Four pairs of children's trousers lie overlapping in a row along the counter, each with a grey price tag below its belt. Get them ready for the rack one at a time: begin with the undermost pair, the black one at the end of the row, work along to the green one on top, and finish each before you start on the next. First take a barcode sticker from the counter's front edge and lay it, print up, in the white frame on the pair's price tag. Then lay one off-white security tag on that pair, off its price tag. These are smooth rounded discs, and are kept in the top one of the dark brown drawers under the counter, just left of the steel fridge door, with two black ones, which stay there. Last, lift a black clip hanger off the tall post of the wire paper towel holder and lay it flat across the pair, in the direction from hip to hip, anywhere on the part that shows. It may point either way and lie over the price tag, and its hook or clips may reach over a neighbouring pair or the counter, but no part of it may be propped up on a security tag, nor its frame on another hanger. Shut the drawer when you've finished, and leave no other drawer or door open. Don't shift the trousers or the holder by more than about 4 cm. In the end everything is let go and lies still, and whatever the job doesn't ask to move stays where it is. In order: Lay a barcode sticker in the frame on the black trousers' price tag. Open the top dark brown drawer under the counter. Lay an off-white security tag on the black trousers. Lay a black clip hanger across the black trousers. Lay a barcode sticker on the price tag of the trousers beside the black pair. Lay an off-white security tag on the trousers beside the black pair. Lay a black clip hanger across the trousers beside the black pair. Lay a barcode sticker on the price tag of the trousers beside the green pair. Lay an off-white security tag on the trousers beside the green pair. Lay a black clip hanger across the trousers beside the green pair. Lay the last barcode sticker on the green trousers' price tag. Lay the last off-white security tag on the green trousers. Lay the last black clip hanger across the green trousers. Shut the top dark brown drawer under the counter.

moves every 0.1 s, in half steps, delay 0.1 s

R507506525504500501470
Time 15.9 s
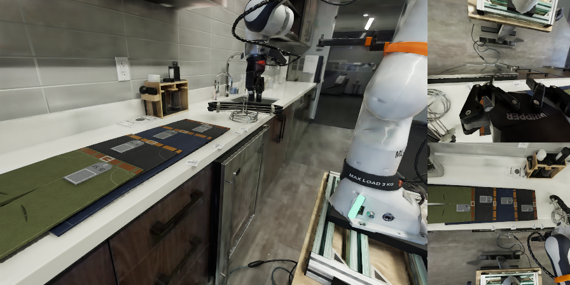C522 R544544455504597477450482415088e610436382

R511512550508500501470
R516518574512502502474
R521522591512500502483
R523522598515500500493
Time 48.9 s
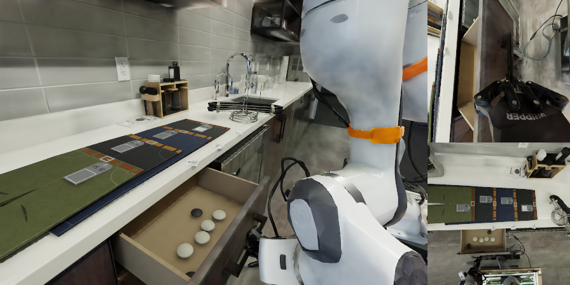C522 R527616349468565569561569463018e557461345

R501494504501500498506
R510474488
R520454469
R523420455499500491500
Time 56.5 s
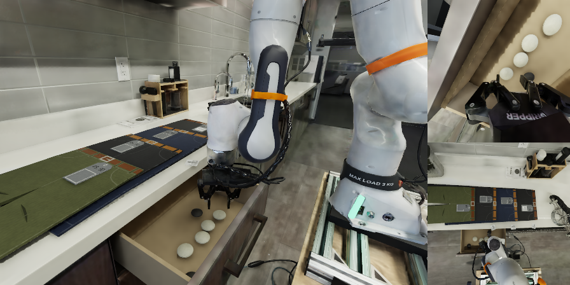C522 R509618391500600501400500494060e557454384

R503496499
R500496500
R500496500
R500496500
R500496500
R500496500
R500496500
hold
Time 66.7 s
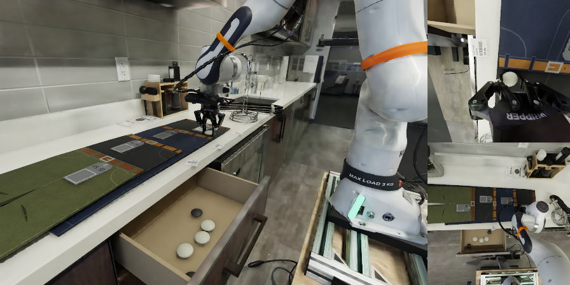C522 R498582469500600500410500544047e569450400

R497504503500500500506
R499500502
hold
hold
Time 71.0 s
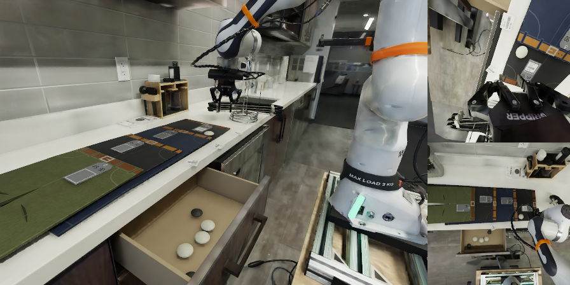C522 R517557482501600507402499519046e588441395

R580458534510458503500
R580458534510458503500
R580458534510458503500
R579458536510456503500
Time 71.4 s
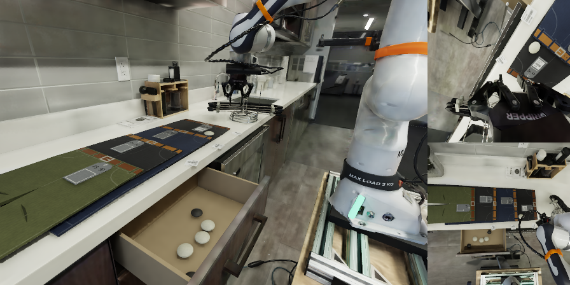C522 R529551487499599511400499500046e596439392

R578460538510456503500
R576460543510456503500
R575462547511456504500
R573464553512456502500
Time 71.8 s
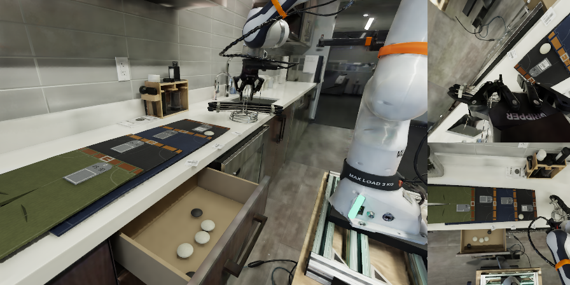C522 R541546493496599514402499481046e603438390

R570468556512456502500
R568470562512456502500
R565472567511454504500
R559474573511454506500
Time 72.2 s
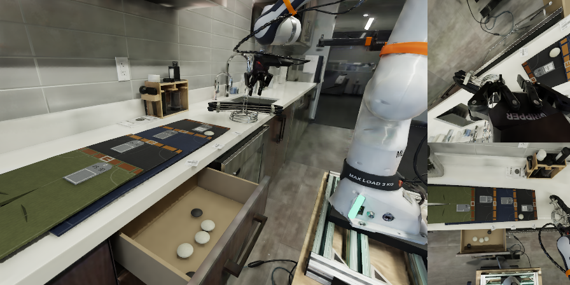C522 R553541501493598518408500461046e608437389

R553474578508456509500
R548476587508456509500
R545480596510458509500
R542486604508458507500
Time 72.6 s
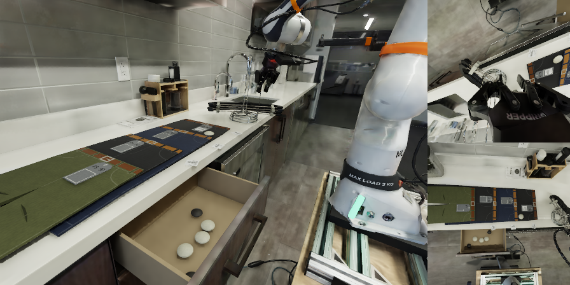C522 R562538509484597518418498443046e609438390

R539490609509458505500
R538494611508458502500
R535496614508458502500
R534498616508458502500
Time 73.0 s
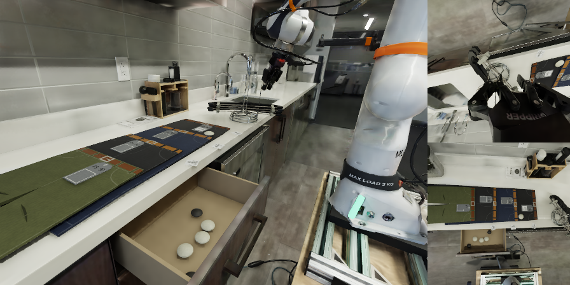C522 R569537521476595519431497428046e604439396

R534500616508458502500
R529500612508460502500
R523502604508464502500
R515502591506468502500
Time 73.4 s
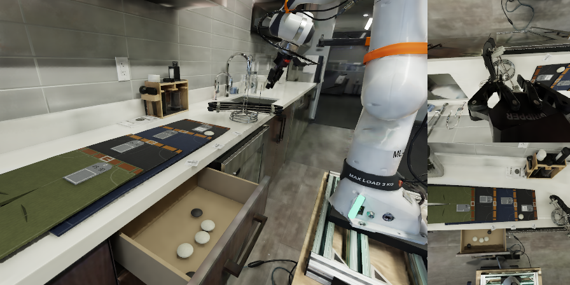C522 R576537533471594517444498417046e596443406

R503502570504476501500
R500502561503478503500
R495500555505480504500
R496500551505480506500
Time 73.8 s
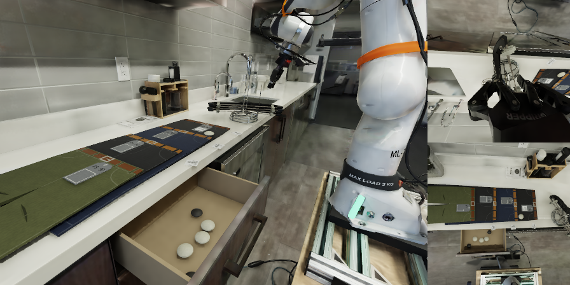C522 R579537540470594515453499412046e592447413

R497500547505482506500
R498500546503484505500
R497500543503486505500
R495502542503486505500
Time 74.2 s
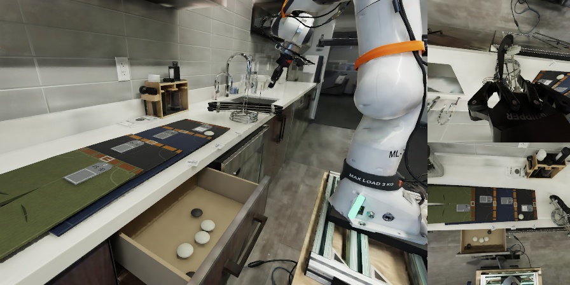C522 R581537544469594514458499409046e591450417

R495502542505486506500
R493502536505488506500
R490502530503490505500
R488502525502490507500
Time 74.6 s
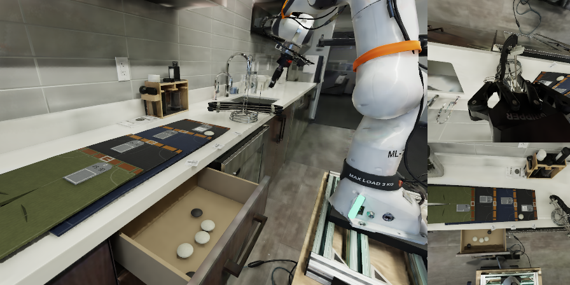C522 R582537547468594514461500408046e591452420

R486500523502492507500
R487502521502492507500
R487502521503492505500
R490502518503494503500
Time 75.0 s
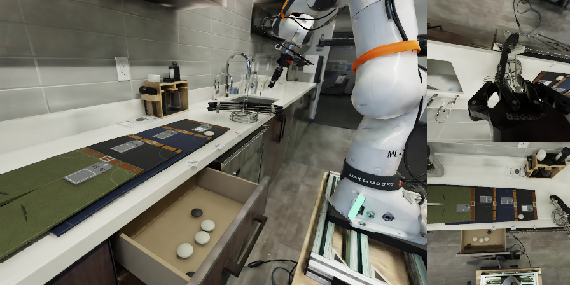C522 R581537548466593513462500407046e591452421

R494502513
R496502507
hold
hold
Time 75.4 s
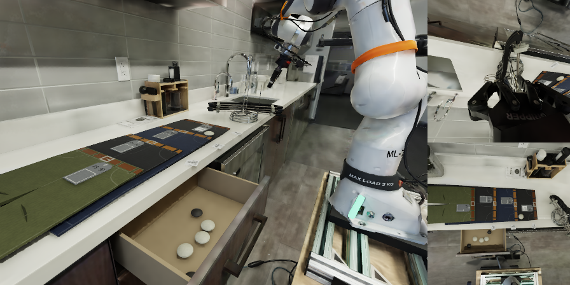C522 R580537550465593514464500407046e591454423

R501496498
R501498496
R501498496
R501498496
R501498496
R501498496
R499498496
R499498496
R499522497497502497500
R497548497494504492500
R496572499494506487500
R496590501493508483500
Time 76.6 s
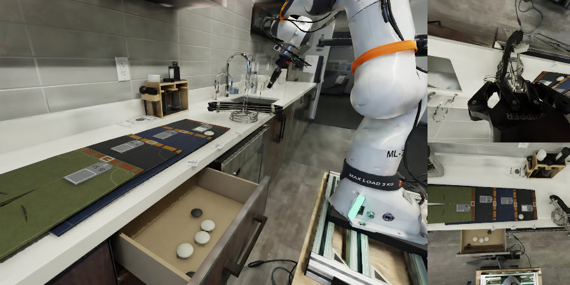C522 R580539550466593513465500406046e590455424

R498596506494508479500
R499596508497508478500
R504594508497508482500
R506592506500506485500
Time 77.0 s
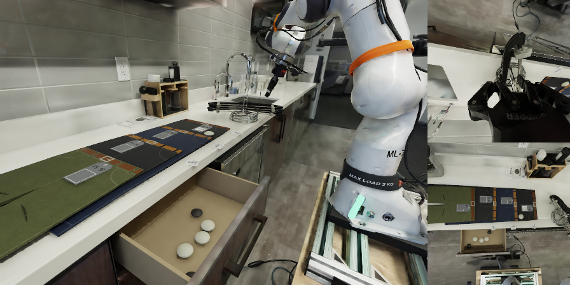C522 R579552549471595509463498407046e587458427

R509574505501506490500
R508556507502504492500
R506532508504504495500
R504516508503504497500
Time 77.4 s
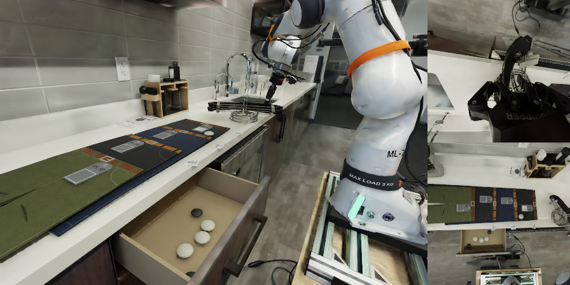C522 R579562549475596508462498407046e584462430

R504508508505504497500
R504508508505504497500
R504508508
R502508507
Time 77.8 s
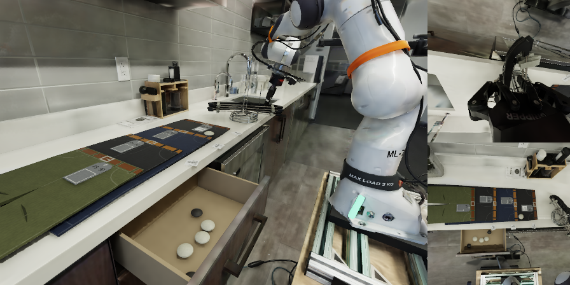C522 R579562549475597508462498407046e584462430

R501508504503502499460
R499506502501502498460
R500502500500502500461
R502500501500502500471
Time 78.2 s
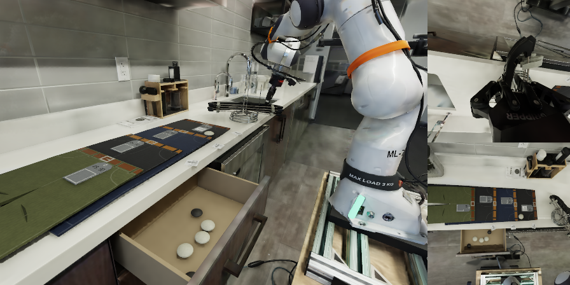C522 R579563550476597510462500408028e584462430

R500500500500502500480
R500500500500502500481
R500500500500502500481
hold
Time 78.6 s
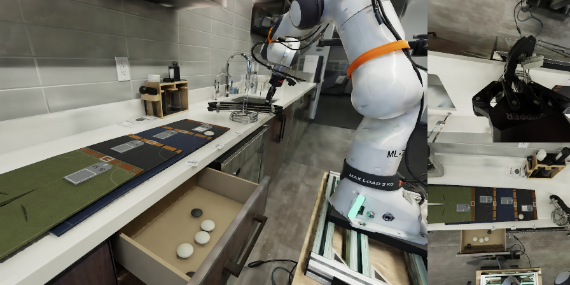C522 R579563550476597510461500408023e584462430

hold
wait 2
R500462500
R500424500
R500388500
